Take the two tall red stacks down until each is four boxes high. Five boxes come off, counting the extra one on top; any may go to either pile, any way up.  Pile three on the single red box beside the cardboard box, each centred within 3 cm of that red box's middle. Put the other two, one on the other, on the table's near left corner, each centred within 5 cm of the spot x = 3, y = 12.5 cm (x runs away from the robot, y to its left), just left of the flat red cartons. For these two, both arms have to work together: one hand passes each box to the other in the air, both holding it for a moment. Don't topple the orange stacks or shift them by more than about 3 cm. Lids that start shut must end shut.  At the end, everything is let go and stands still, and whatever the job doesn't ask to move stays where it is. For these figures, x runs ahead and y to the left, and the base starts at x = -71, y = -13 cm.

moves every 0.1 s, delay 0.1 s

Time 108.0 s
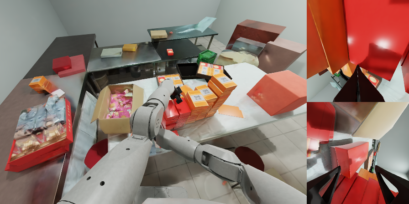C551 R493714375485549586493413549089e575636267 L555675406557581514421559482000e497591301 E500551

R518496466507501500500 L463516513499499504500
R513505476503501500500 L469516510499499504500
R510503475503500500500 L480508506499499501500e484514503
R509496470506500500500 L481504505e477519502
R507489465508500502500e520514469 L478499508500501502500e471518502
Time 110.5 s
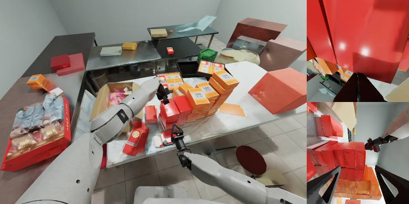C550 R531677343473503596499400503089e627635231 L525675402541591510412542478000e452608303 E500551

R524495502502498500500 L500501490
R521498502 L502503490
R511503500 L504504488
R504505499 L504503487e488501498
R501505498 L504503487e487500499
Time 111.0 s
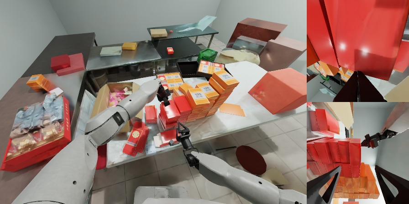C550 R539673343471500596499400499089e634630230 L526674398541591510412542478000e447609301 E500551

R500505498e498504494 L500502491
R500506498e498504494 L501501493
R500507497 L502502492
R500505499 L503503490
R501502501 L503504492
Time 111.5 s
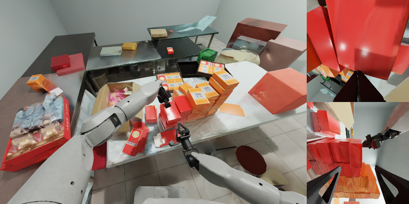C550 R539674342470501596499400501089e633631228 L527673394541591510412542478000e443609301 E500551

L502504495e495499501
L501503497e496498502
L499503497
R500502500 L500502498
L500502498
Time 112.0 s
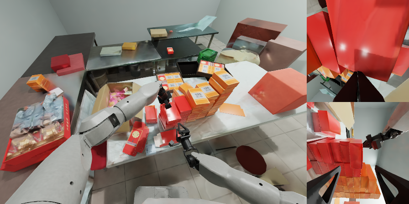C550 R539674343470501596499400501089e633631229 L527674393541591510412542478000e442608301 E500551

L500502498
L500502499
L500502499
L500502499
L500502499
L500502500
L500502500
hold
R493502513500501500485 L500493505
R487503527500503500485 L500483511
R483501532501504501493 L499479515
R486494530502503501495 L504468516
R492496525501501500495 L511461513502500498500
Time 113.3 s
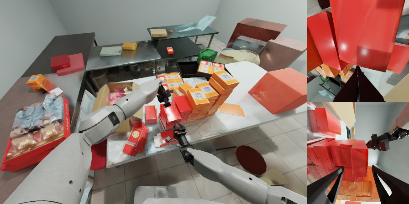C550 R534676350473502596500400502073e627635233 L526670395540591508412541478000e442606302 E500551

R496499521 L514461510
R500501513501501499460 L521469514502500497500
R500500505500501500460 L525476521502500497500e522482515
R500500501500500500472 L527480521502500497500e527482515
R501500501501500500488 L528480524502500496500
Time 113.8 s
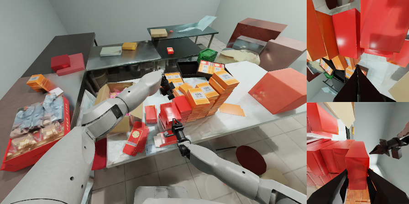C550 R533675357474502597500400502038e623636237 L533657401544590509413545478000e447600307 E500551

R502500501501500500488 L529483526502500495500
R501500500500500500488 L527488523502500497500
Re498504495 L519490515
R500494500e499503496 L516491513501500498500
R500489500 L515492513
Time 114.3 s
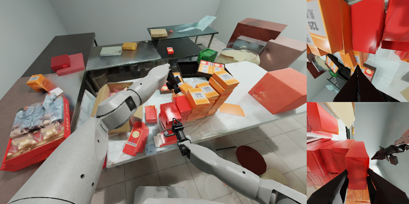C550 R533675358474502597499400502038e623636237 L545651410550586510416551479000e462594311 E500551

R496488498 L510494514501499499500
R498489500 L511493511e515487505
R500490501 L512493508502500498500e513487505
R500490502 L509491509
R501491503 L506492509
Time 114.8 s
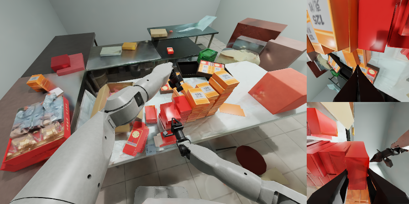C550 R531671356474503596501400504038e623636236 L550650414551585511417553480000e470589313 E500551

R501491503 L505495508
R501490503 L508495506
R501491502e499503497 L508495506501500499500
R501493503e498504496 L506495504
R500496501 L502497503
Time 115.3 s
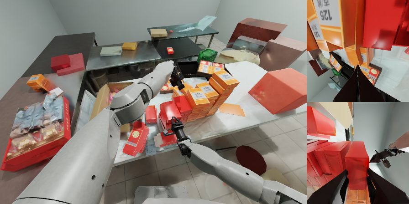C550 R532668357474503597500400503038e624636236 L552648416553584512419554479000e476586313 E500551

L500498503
L500498503
L499498503
L501498502
L501498502
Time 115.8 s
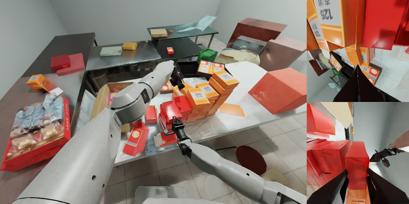C550 R532668357474503597500400503038e624636235 L552648417553584512419554479000e476586314 E500551

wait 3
L499502500
L499502500
hold
L500502500
L500502500
R487501506500502500490 L500502500
R473501512 L499503500
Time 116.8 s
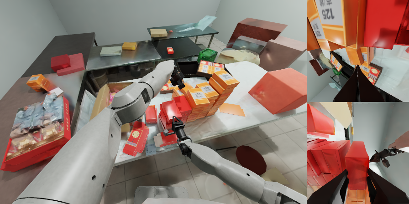C550 R532668357475502597499400502038e623636236 L553647417553584512419554480000e477585314 E500551

R464499515500503501490 L500502500
R461495516501503501490 L500503500
R463497516500504500490 L500503500
R467498516499503500490e462514511 L500504499
R467497517500503501490e459514508 L501503499
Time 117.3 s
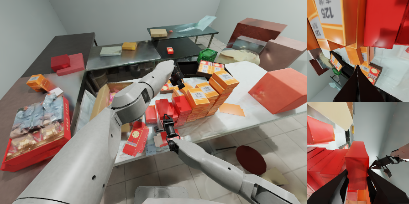C550 R516669364479504598498400504038e609642242 L552647417553584513419554479000e477585314 E500551

R465498515500504501490 L501503500
R463501512499503500490 L501502500
R463503514499503500490 L501503499e499497502
R466504518499503500490e454509508 L501503499e498497502
R469504518499503501490e454508505 L499499502
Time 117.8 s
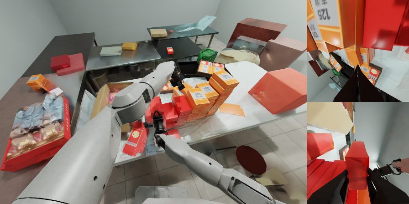C550 R501669371485505599498400505038e591646248 L553649416552584512418554480000e477585314 E500551

R474517514496502501490 L500498503
R478529512495501500490
R484530513495501499490 L499503500
R493530514495501500490e472502502 L500503500
R496530514496500500490e475502501 L500502500
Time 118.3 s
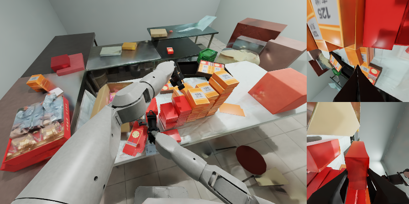C550 R492680378488512598498401512038e573648251 L552649417552584512418554480000e477585314 E500551

R498533510495501500490 L501502500
R494536506494499499490 L500503500
R496536509494500500490 L500503500
R497530512496500500490 L502502499
R497522509 L502502499
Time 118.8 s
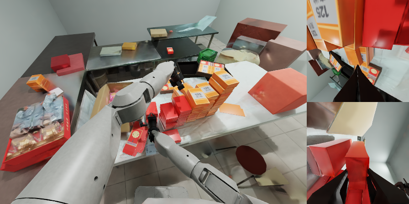C550 R492698383489522597497402522038e564647252 L552649417552584513418554480000e477585314 E500551

R496517504 L501503500
R496511503495500500522 L501503500e501496502
R497505504489500499522 L501504499e501497502
R498500507486500498533 L499500502
R500494509487501498520 L499501502
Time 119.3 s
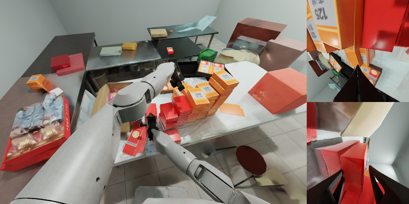C550 R490704384488533594496406533062e560645256 L553650417553584512418554480000e477584314 E500551

R503496508485501498523 L499504500
R504498506484501498515 L499505500
R506498491491501499508 L499505500
R506498475 L500506500
R504505475 L500505499
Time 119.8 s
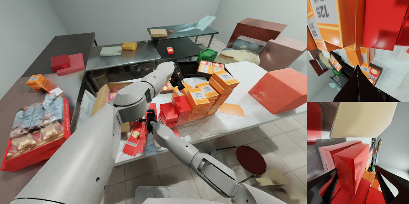C550 R489699386489551585495414551089e565644261 L553650417553584513419555479000e478584314 E500551

R505511467501500499500 L500512498
R508501466506501500500 L499519499
R508495464508500501500 L499523499
R510501460506500500500 L502524497
R510500460507501500500e516522459 L504524496
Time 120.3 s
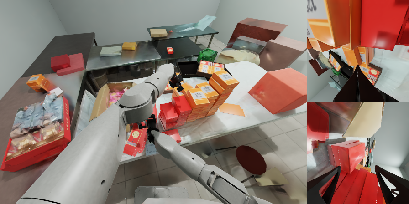C550 R491695371488541590496409541089e574649249 L551655419553584513419555480000e484585313 E500551

R510499460507501500500e515528457 L505522496
R511502459507501501500 L504522498
R511502460507499502500 L494525502e507522498
R517502464507500501500 L491526503e509521497
R527501473506500500500e521521461 L496524500
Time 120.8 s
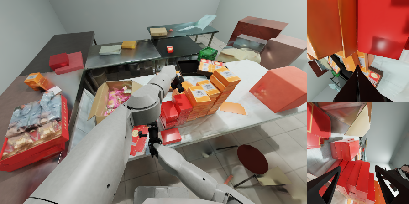C551 R496683345488525596498403525089e583653222 L555658409553584512418554481000e491585303 E500551

R532500480506499500500e521518461 L504520497
R533501480505499501500 L502518498
R532504485503497500500 L499516500
R536504494501498500500e528508482 L497515500
R540503501501499500500e524505483 L500514499
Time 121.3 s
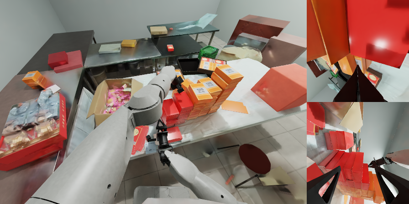C551 R513671340485513598499401513089e598650212 L557657412553584512418554480000e495584305 E500551

R539502502501499500500 L500513500e505512499
R532503498501497500500 L495516501
R535504500501497500500 L500515499
R537504502500498500500 L502511495
R538502503500498500500 L503506492
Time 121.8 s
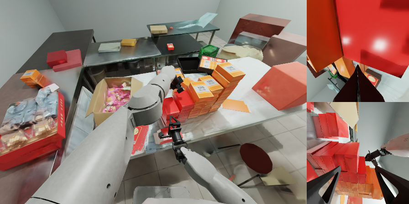C550 R529662343483507598500400507089e606646206 L556657411553584512418555481000e491584306 E500551

R536499501500498500500 L501502490
R536499501501498500500e521471493 L499499487e462495504
R536497502501498500500e520471494 L493503486e461493503
R533497502500498500500e520474496 L491503484e469493502
R523499501 L496500488
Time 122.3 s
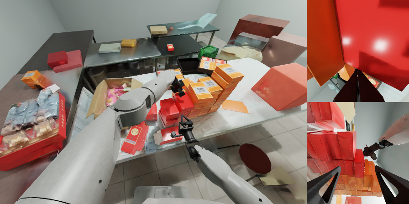C551 R549662346478502597501400502089e621640205 L558661407553584514419555480000e479589307 E500551

R518501500 L502501488
R518502500499499500500 L501503488
R515503499 L502504487
R513503499 L499505490
R513503500499500500500 L498506492
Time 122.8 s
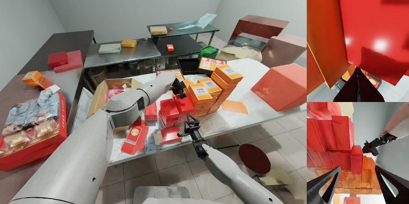C551 R558662347476501597500400501089e627637204 L560660402553583514419555481000e472590307 E500551

R510502500 L498506492
R508503499 L499506492
R508504499499499500500 L499506491
R509503499 L499506491
R510503500 L499507492
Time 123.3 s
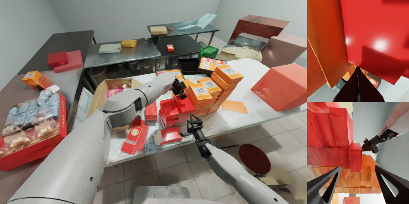C551 R562660347475499597500400499089e630635204 L560660401553583514419555481000e469591307 E500551

R506504499 L498507493
R502505498 L498507494
R500505498 L498507495
R500505498 L498507495
R501505499 L498508495
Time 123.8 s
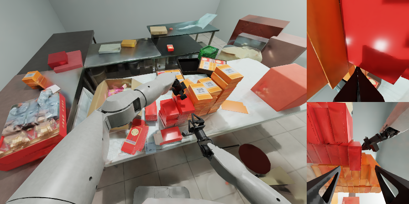C551 R564660348475499597500400499089e631635204 L561660400554583514419555481000e468591307 E500551

R501505499 L498507496
R500503499 L498506496
L498505496
L498504497
L499503498
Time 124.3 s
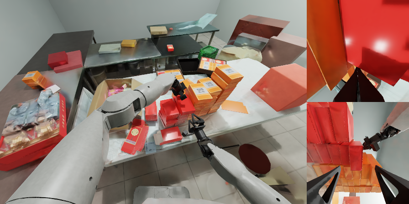C551 R564661348475500597500400500089e631635204 L560661399554583513419556480000e468591307 E500551

L499502498
L499502498
L499501498
hold
hold
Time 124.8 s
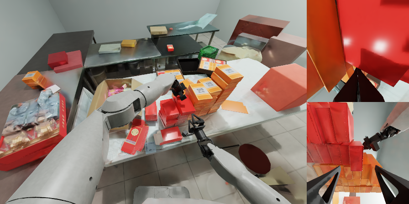C551 R564661347475500597500400500089e631635204 L560662399553584513419555480000e468591307 E500551

L502495502
L502495502
L501495502
L501495502
R496499514500502500484 L500493508
R492499529500505500484 L499491513
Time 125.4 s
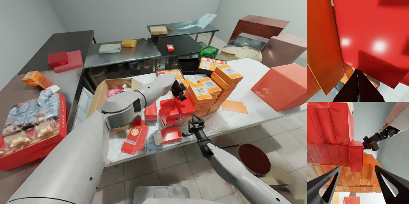C551 R564662348476501597500400501085e630635205 L560663398553584512419555480000e468592307 E500551

R492496530501505501492 L498490514
R491488529503502501496 L499480513501500501500
R493492527 L497470515501500502500
R499497518501501499460 L496463517501499502500
R500494509501501500460 L496460517501499502500
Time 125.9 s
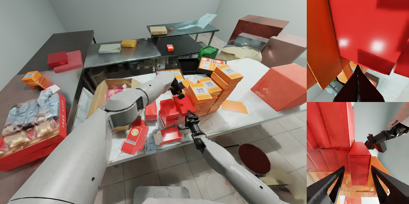C551 R561663359480501598500400501061e623640212 L556661401549586510416550480000e471589308 E500551

R500495503500500500472 L495461516501499502500
R500496501500500500486 L495463515500499502500
R496496500501500500486 L495464514500499502500
R493496500501500500486 L496465513501499502500
R493497499 L499471510
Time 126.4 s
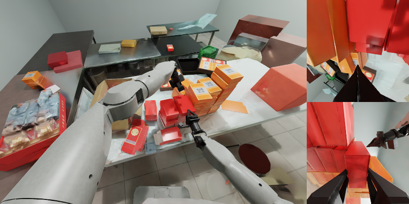C551 R561662361481501598500400501040e623640214 L552648406543590509413544479000e472582310 E500551

R491482499 L498471510501500501500
R491468499 L495468511500500502500
R493472499 L498474510
R499483501503500500490 L504479509
R504493503 L504488504
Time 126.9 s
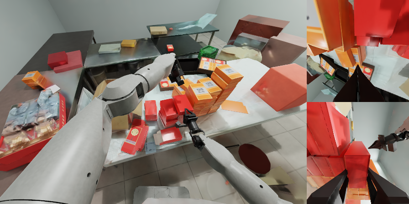C551 R556656359479503598502400503040e623640214 L550639409540591508411541479000e473577312 E500551

R503493502e505496504 L504491503
R502492502e505496504 L502492503
R502489503 L502492503
R501491503 L502493502
R499494501 L501495502
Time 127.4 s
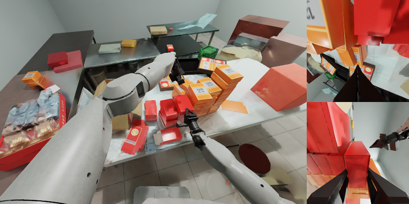C551 R557656360481503598501400503040e624639215 L550638410540591509411541479000e473577312 E500551

R499498500 L500496502
L501497501
L501497501
L500497501
L500497500
L500498500
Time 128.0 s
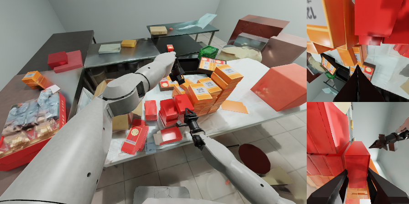C551 R557656360480502598501400502040e624639215 L551638410541591509412542479000e474577312 E500551

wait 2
R485499500 L500500500
R471498500 L500501501
R462497501499501500490
R468496501 L501501500
R470496502 L502501499
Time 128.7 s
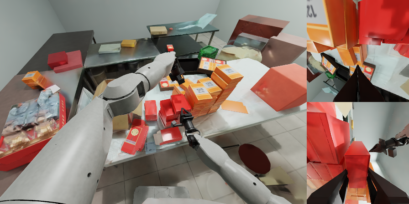C551 R548656360482503598499400503040e619641218 L551638410541591509412542479000e474576312 E500551

R469497503 L502502499
R465498503499502500490 L502503499
R473497502 L501503499
R468495500 L501503499
R466498500499501501490 L500503500
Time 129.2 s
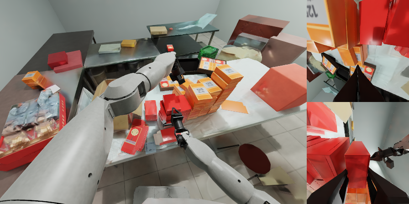C551 R533656360483503599499400503040e609645222 L551638411542590509412543479000e475576312 E500551

R463498502 L500504500
R472496502 L501503499
R469493502 L501503499
R467498501499501500490 L501503499
R462498502 L501504499e502495501
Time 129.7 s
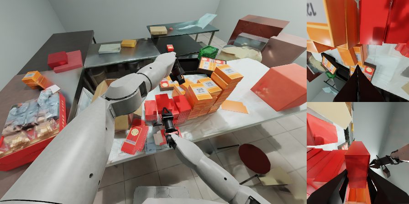C551 R518655361484504599499400504040e598648225 L552638411542590509412543479000e476576312 E500551

R470496502 L501503499e502495501
R469497504499500501490e466505501 L501500501
R469505507498502500490e459505502 L502498502
R463510508496502501490
R467507501496500501490 L502501499
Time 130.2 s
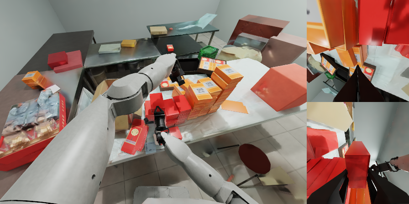C551 R506657364488506599498400506040e585650229 L552640411541591509412542478000e478576312 E500551

R480508510497500500490 L501515499
R491516521496501500490e474498508 L500528499
R492525527493501499490e471497512 L500536497
R492518515494500500490 L502529494
R487516512495498500490 L504527495
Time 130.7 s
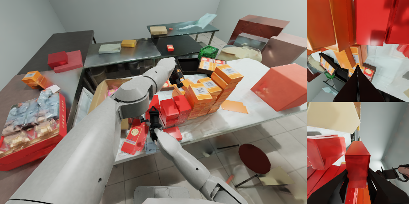C551 R499667371490515598498401514039e573651234 L551649412542590510412543479000e484579310 E500551

R489518517495498500490 L503529497
R493525524493499500490 L503535498
R497518518496500500490 L505529496
R499518509 L502537495
R496521501 L500541498
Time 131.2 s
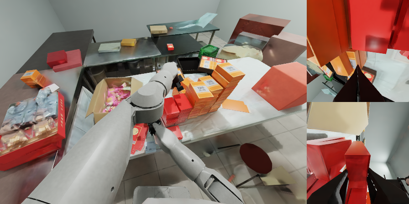C550 R496671379491522597497403522039e565650239 L552656410542590509412543481000e493582306 E500551

R496519497 L498532499
R497513500494499500522 L498532498
R497504504490500499522e501527512 L499531500
R497502507486500499534e496506514 L501522495
R499501507486500499520 L502512490
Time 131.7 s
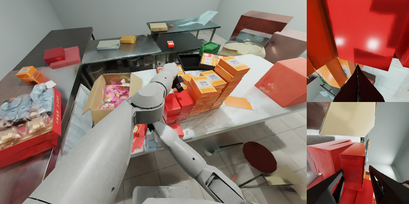C551 R493663378488533594495405532063e567647243 L551656409541591509412542479000e492581305 E500551

R498499502484499498522 L505502481
R498495499484500498514 L501498474e424512510
R499493485492500500507 L498498470e431513505
R502496471 L500500466e441513501
R501504470e504509472 L500502471e460510499
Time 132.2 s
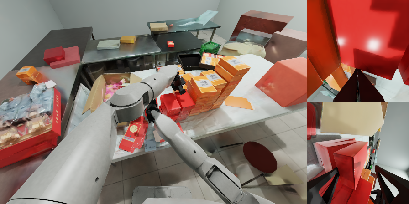C551 R493658378490550586495413549089e568645248 L554655403542590511412543479000e474584308 E500551

R505514465501499500500e504511462 L489504491e481504499
R505510462505500501500 L481505509
R502505456507499501500 L475503518
R501510469 L485501512
R506509471503500501500e502506463 L486500510
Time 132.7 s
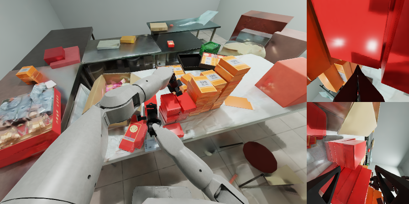C551 R494659362488541591495409540089e572650232 L546657402542591509412542478000e466586308 E500551

R508503468507500501500e502505456 L486499510
R507501458509500502500 L480500513
R497514462 L483501511
R507513470502498501500 L485500503
R520502475507498501500e513498462 L483500497
